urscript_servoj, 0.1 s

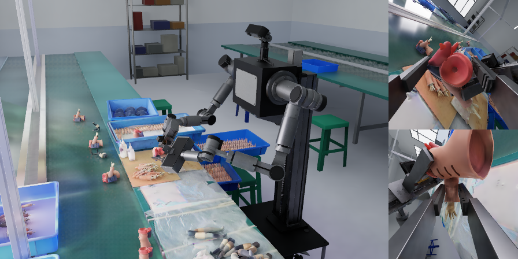R joints 130 -96 -103 -57 70 58 -7, 518 57 160, 37 89 -26, 32 -39 -86, 19. L joints -112 -78 124 -93 -70 40 9, 558 68 180, 43 -88 -22, -64 -47 61, 57. Camera 943 1614 869, -32 -88 -34, -94 34 0
servoj([2.2657, -1.6743, -1.7931, -0.9999, 1.2300, 1.0068, -0.1223]) # right
rq_move(201) # right
servoj([-1.9496, -1.3611, 2.1587, -1.6252, -1.2255, 0.6930, 0.1570]) # left
rq_move(97) # left

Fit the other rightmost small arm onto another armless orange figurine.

servoj([2.2592, -1.6690, -1.7855, -1.0192, 1.2284, 1.0107, -0.1116]) # right
rq_move(255) # right
servoj([-1.9483, -1.3526, 2.1608, -1.6182, -1.2139, 0.6881, 0.1665]) # left
rq_move(210) # left
